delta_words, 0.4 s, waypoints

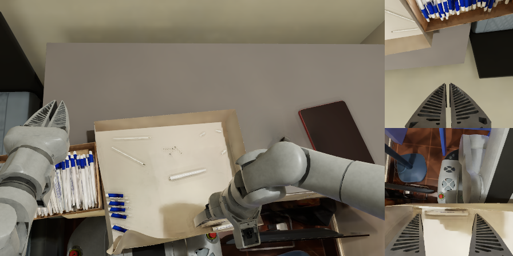R 206 853 88, 2 100 -9, -98 0 -20, 118. L -190 660 293, 0 54 84, -100 0 0, 8. Camera 881, 14 92 37, 99 -15 0

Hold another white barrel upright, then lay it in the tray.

R right 2 down 9 near 4 tipaway 0 open 2 L right 0 tipaway 0 close 1
